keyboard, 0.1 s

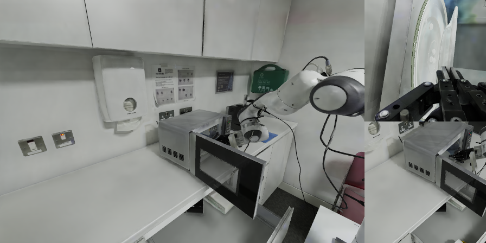R 164 434 856, -90 34 28, -32 -94 12, 5. Camera 534, 0 31 95, 100 1 0

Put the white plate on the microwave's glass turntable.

> f2 x5
